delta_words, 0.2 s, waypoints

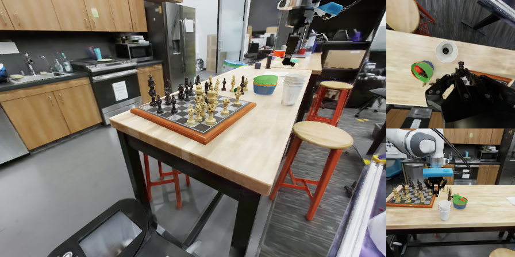R 355 90 677, -5 100 0, -45 -2 -89, 26. Camera 273, -1 49 87, 100 2 0

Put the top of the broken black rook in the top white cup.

R right 32 down 13 away 8 tipaway 2 ccw 2 tipleft 1 close 26
